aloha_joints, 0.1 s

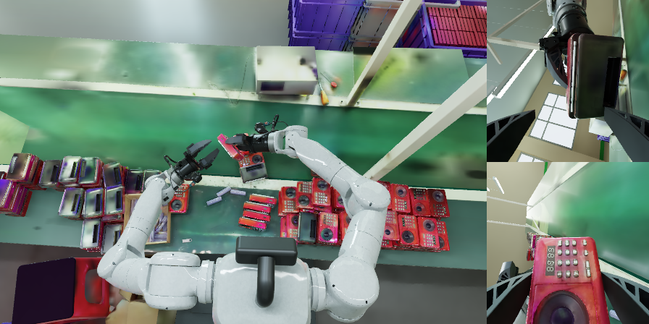R joints -24 -63 3 -68 135 40 5, 491 109 235, 8 91 -40, 15 -41 -90, 72. L joints 86 -44 -65 -79 50 -43 33, 479 182 249, 64 -74 21, 0 -27 -96, 89. Camera -10 50 1315, 38 1 -93, 6 -100 1
[1.494, -0.770, -1.129, -1.383, 0.865, -0.747, 0.571, 0.99, -0.414, -1.092, 0.049, -1.182, 2.362, 0.698, 0.094, 0.80]

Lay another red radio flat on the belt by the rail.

[1.483, -0.761, -1.101, -1.382, 0.854, -0.731, 0.586, 1.00, -0.468, -1.094, 0.105, -1.191, 2.608, 0.704, 0.046, 0.35]
